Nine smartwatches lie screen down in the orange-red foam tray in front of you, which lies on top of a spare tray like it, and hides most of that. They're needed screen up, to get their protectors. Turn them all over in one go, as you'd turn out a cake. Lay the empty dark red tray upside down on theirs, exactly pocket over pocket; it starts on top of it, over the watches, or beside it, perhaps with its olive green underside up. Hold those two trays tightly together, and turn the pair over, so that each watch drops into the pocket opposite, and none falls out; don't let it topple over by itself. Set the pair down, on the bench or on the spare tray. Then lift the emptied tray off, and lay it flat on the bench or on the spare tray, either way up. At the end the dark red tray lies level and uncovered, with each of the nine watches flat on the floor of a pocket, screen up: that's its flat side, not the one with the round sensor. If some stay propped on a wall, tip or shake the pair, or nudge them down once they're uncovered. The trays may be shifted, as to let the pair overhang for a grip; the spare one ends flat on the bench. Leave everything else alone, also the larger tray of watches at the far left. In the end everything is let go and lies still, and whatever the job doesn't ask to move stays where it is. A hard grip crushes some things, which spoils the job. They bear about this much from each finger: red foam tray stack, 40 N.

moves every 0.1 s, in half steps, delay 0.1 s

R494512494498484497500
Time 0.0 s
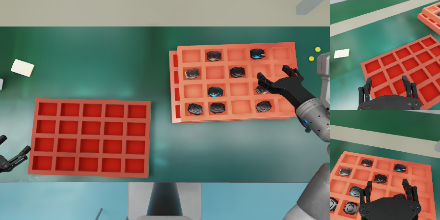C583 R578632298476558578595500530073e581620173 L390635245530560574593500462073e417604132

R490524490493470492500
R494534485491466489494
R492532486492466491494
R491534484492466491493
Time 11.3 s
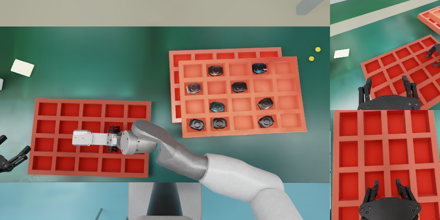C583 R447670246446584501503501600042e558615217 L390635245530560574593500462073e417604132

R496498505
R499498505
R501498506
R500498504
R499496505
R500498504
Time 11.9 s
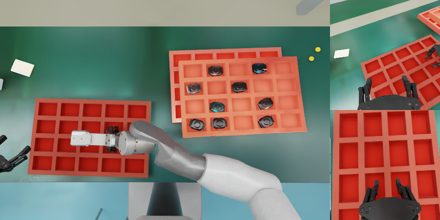C583 R447670246446584501503500600042e557615217 L390635245530560574593500462073e417604132

R500498504
R499498503
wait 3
R497510502
R495520503
R496524500
R495522496
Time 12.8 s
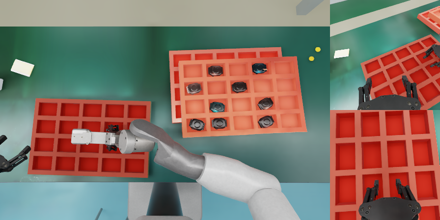C583 R446672248445584502504500600042e556615216 L390635245530560574593500462073e417604132

R495518496
R496514498
R496514498
R496516498
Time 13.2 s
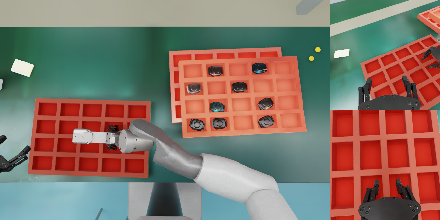C583 R445675248445584502504500600042e555616216 L390635245530560574593500462073e417604132

R497516495
R500510496500500500460
R500506496500498500460e503496505
R501504497500498500472e504496507
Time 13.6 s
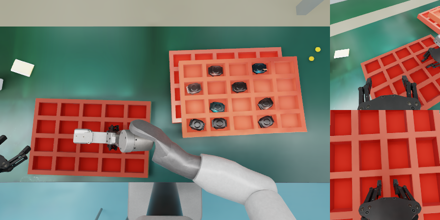C583 R445677247445584502503500600018e555616215 L390635245530560574593500462073e417604132

R503502501502500499483
R502502499502500499483
R500502500500500500483
R500504500
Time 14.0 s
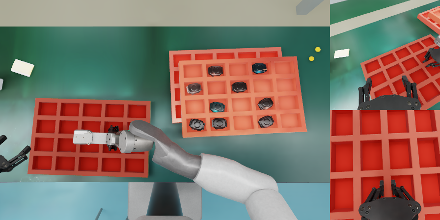C583 R445677247445584502503500600018e555616216 L390635245530560574593500462073e417604132

R502502499
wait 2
R503478501
R503454501
R500426509
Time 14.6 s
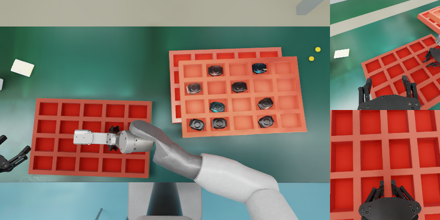C583 R446674247446584501503500600018e556615217 L390635245530560574593500462073e417604132

R501414513
R507408521
R512404521
R505438518
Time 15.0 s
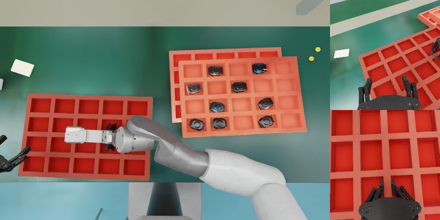C583 R448657249446584501503501600018e558612222 L390635245530560574593500462073e417604132

R498474508
R497494499
R496494498
R496494498
R496494498
R497494499
R497496499
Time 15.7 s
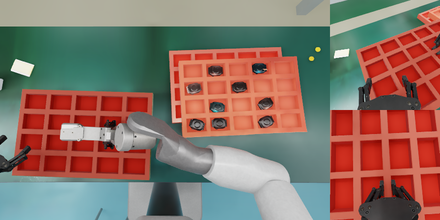C583 R448654250445584502503500600018e559610224 L390635245530560574593500462073e417604132

hold
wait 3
R528500512
R553500525
R570502538502500499490
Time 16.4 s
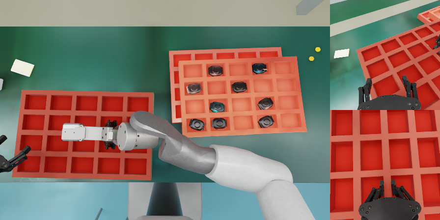C583 R454654253445584501503500600018e563609224 L390635245530560574593500462073e417604132

R543500524
R543500524
R555498524
R572500537501500497490
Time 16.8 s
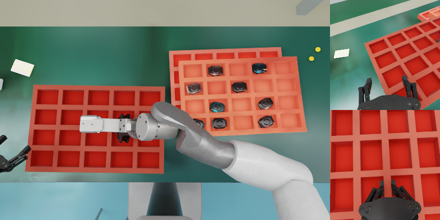C583 R465654258445584501502500600018e572606225 L390635245530560574593500462073e417604132

R542500522
R542500522
R558500520
R575502531502500499490
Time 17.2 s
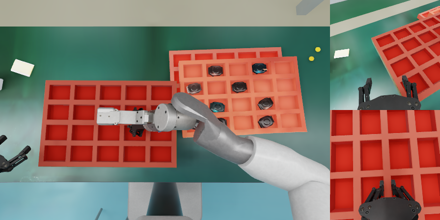C583 R475654262445584500501500600018e580603225 L390635245530560574593500462073e417604132

R545502518
R546502515
R559500515
R577502523502500499490
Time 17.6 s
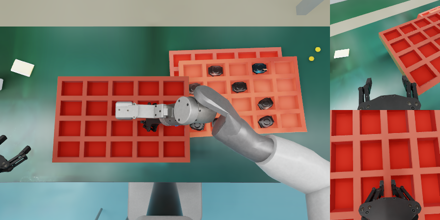C583 R484654265445584500501500600018e588601223 L390635245530560574593500462073e417604132

R547502514
R547502510
R561502509
R578504515
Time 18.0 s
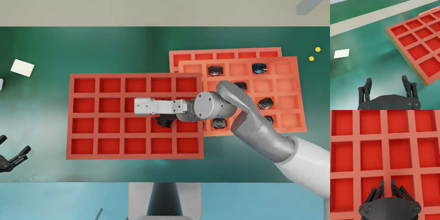C583 R495653267445584501500499600018e595597220 L390635245530560574593500462073e417604132

R548504507
R547504506499500498490
R561504502
R579506510
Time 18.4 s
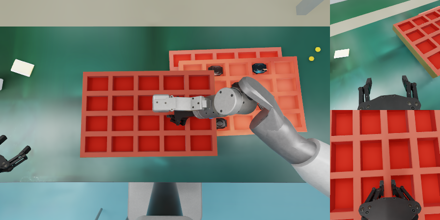C583 R506653269445584500499499600018e602594217 L390635245530560574593500462073e417604132

R549506505
R548506503497500499490
R563504501
R583506508
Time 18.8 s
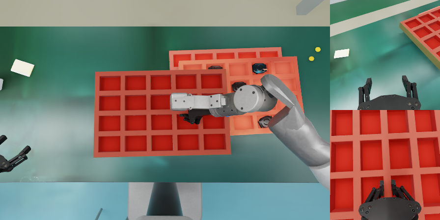C583 R519654270445584499498500600018e608589212 L390635245530560574593500462073e417604132

R550506504
R549506505500500500490
R564504503
R584508505
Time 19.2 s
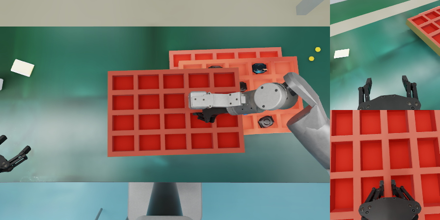C583 R529654271445583499497499600018e612586209 L390635245530560574593500462073e417604132

R549506502
R549506502
R564504503
R583506508499500498490
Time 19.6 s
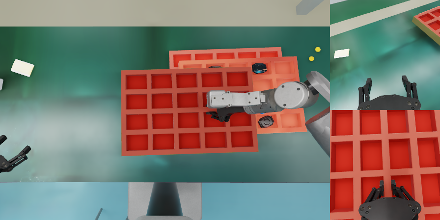C583 R542654271445583499497499600018e616582205 L390635245530560574593500462073e417604132

R550504504
R550504504
R564504503
R582506506
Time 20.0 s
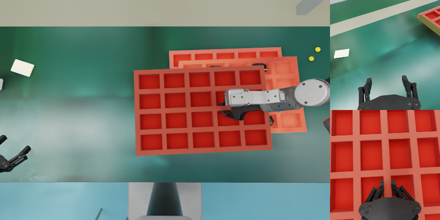C583 R551654272445583499496499600018e618579203 L390635245530560574593500462073e417604132

R549504502e510476494
R549504502e510476497
R566502504
R585504507
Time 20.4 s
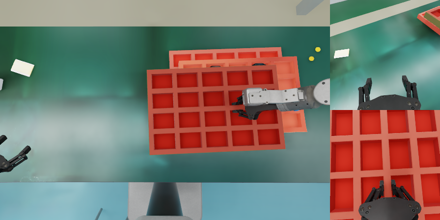C583 R564655273445583498496500600018e620576201 L390635245530560574593500462073e417604132

R550502504
R550502506501500497490
R559502506
R566504506
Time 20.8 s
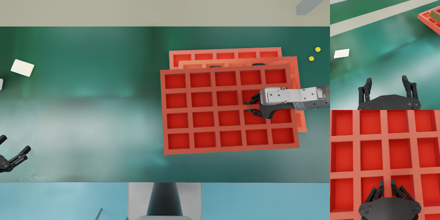C583 R573655273445584498495500600018e621574200 L390635245530560574593500462073e417604132

R551502505
R539508503
R530514504e500490509
R523516501e500490512
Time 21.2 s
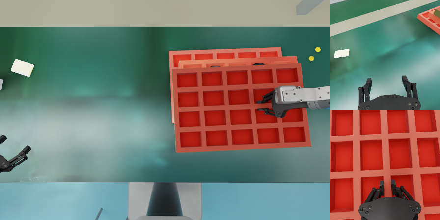C583 R581657274445583498496499600018e621574201 L390635245530560574593500462073e417604132

R523512501
R519510501
R514510501
R511508499
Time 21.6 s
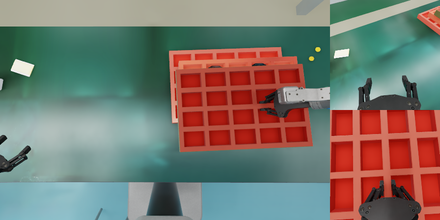C583 R584659274445584498496499600018e621573202 L390635245530560574593500462073e417604132

R508510498
R505514497
R505516497e499492510
R505512497497500499525e500490509
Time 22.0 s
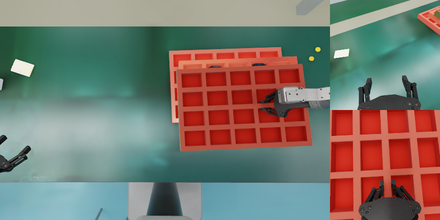C583 R584661274445584498496499600018e620573203 L390635245530560574593500462073e417604132

R509502500499500498525
R506502499500500500521
R505504497500500500505
R507504496
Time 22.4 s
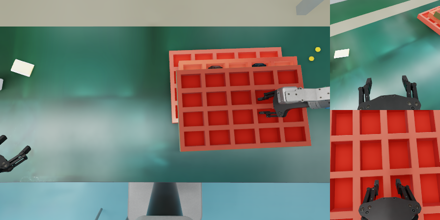C583 R584661274445583498495499600042e620573204 L390635245530560574593500462073e417604132

R507504496
R505504497
R503502498
R503502498
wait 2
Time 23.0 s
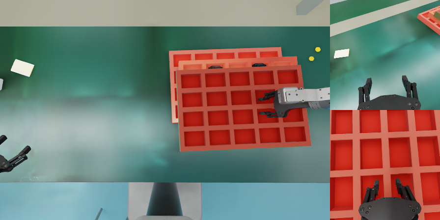C583 R585661274445584498496500600042e621571203 L390635245530560574593500462073e417604132

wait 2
R500460500
R499420503
R499396514
R496396514
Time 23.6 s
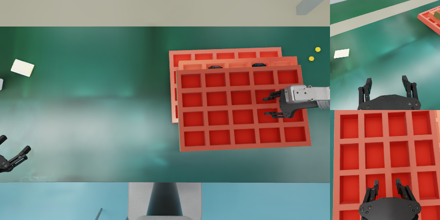C583 R585649274445584497496501600042e622569201 L390635245530560574593500462073e417604132

R497436511
R498476508
R498496501
R498496501
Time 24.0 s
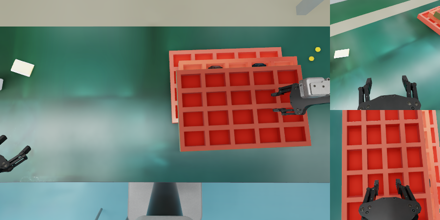C583 R585642275445584498496500600042e623566200 L390635245530560574593500462073e417604132

R499496503
hold
hold
R492502502e498502501
R473506506503498501500e498510504
